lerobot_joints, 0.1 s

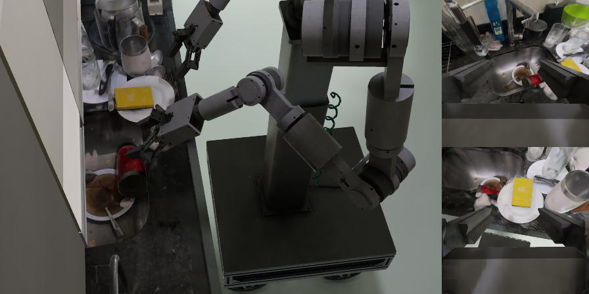R joints 105 -100 -128 -101 -18 86 44, 403 -83 306, 56 13 -82, 21 -98 -1, 74. L joints 97 96 -54 -118 32 67 -35, 510 243 402, 73 -23 -65, -30 -95 -1, 74. Torso joints 235. Base. Camera 407 1037 1429, -7 -59 -81, -99 12 0
{"right_j1.pos": 105.3, "right_j2.pos": -99.6, "right_j3.pos": -128.0, "right_j4.pos": -101.1, "right_j5.pos": -18.0, "right_j6.pos": 86.2, "right_j7.pos": 43.9, "right_grip.pos": 100, "left_j1.pos": 96.5, "left_j2.pos": 95.5, "left_j3.pos": -53.7, "left_j4.pos": -117.7, "left_j5.pos": 31.5, "left_j6.pos": 67.5, "left_j7.pos": -35.4, "left_grip.pos": 99, "t1.pos": 235.0, "forward.pos": 0.0, "left.pos": 0.0, "turn_left.pos": 0.0}

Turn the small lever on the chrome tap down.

{"right_j1.pos": 105.4, "right_j2.pos": -99.7, "right_j3.pos": -128.0, "right_j4.pos": -101.1, "right_j5.pos": -18.0, "right_j6.pos": 86.2, "right_j7.pos": 43.9, "right_grip.pos": 99, "left_j1.pos": 96.5, "left_j2.pos": 95.5, "left_j3.pos": -53.7, "left_j4.pos": -117.7, "left_j5.pos": 31.5, "left_j6.pos": 67.4, "left_j7.pos": -35.4, "left_grip.pos": 99, "t1.pos": 235.0, "forward.pos": 9.6, "left.pos": -3.2, "turn_left.pos": 0.0}
